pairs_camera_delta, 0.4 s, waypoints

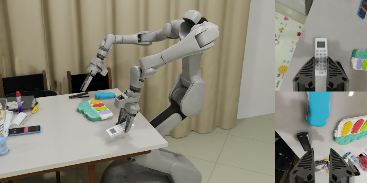R -380 -19 2218, -46 88 -9, 33 8 -94, 68. L -77 190 1690, -26 84 47, -59 -52 61, 53. Camera 827, 0 -94 -34

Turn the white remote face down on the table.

R: position x=+60 y=+16 z=-99 rotation rx=-25.7 ry=+2.5 rz=-10.8 grip=+11 | L: position x=-50 y=-48 z=+99 rotation rx=+24.2 ry=-0.4 rz=+12.8 grip=-7
